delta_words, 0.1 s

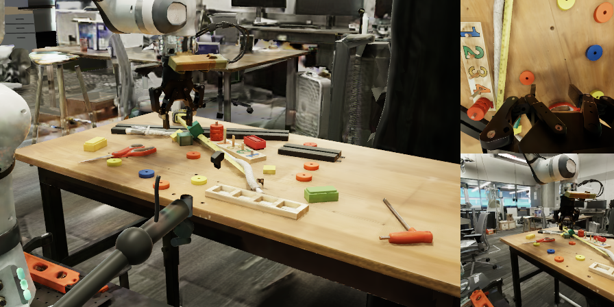R -127 342 1305, 0 100 -3, -83 -2 -56, 56. Camera 437, 0 30 95, 100 0 0

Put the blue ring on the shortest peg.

R left 19 up 4 near 32 tipaway 2 ccw 1 close 1
